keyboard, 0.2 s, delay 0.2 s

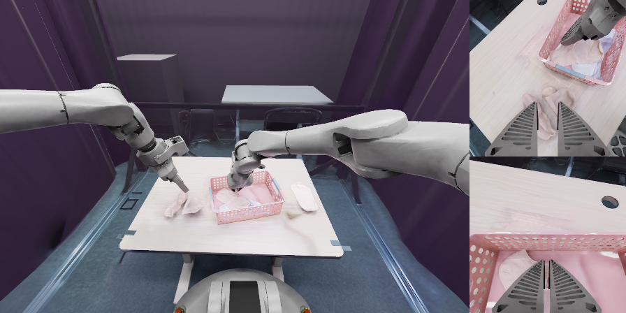R 3 611 653, -10 88 47, 98 0 21, 8. L -205 505 558, 22 93 28, 59 10 -80, 38. Base. Camera 641, 0 55 84, 100 0 0

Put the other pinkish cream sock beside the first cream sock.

R> r9 s6 k1 x8 L> d13 r10 s6 e7 j1 x10
